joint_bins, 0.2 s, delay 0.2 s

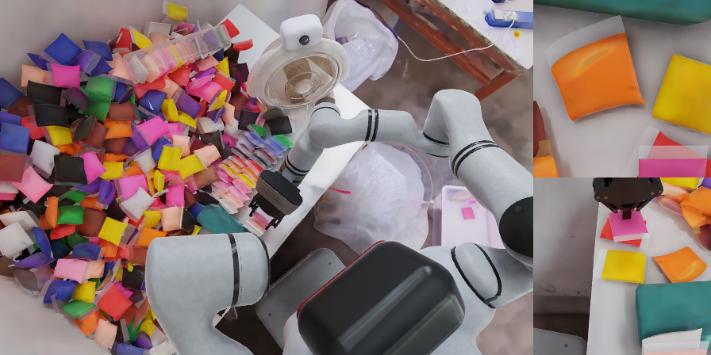R joints 42 96 -125 -78 -94 -66 113, 273 -13 49, -12 57 -81, 98 22 1, 48. L joints -125 -106 53 -107 127 10 -90, 187 214 27, -9 23 -97, -93 -36 1, 0. Camera 180 42 849, 21 -16 -97, -61 -79 0

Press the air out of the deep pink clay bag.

128 129 128 128 127 129 129 112 129 127 128 129 128 127 128 0
